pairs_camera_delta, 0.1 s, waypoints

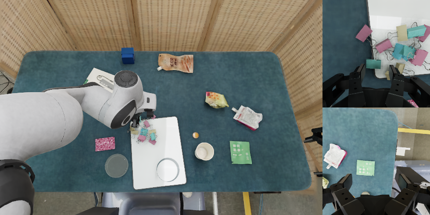R 449 146 563, -3 36 93, 5 93 -36, 85. L -109 50 860, -2 41 91, 0 91 -41, 45. Camera 869, 2 -36 -93

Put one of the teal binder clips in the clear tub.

R: position x=+1 y=+0 z=+0 rotation rx=+0.1 ry=+0.1 rz=-0.2 | L: position x=+2 y=-1 z=+20 rotation rx=+0.0 ry=-0.2 rz=+1.2 grip=+1
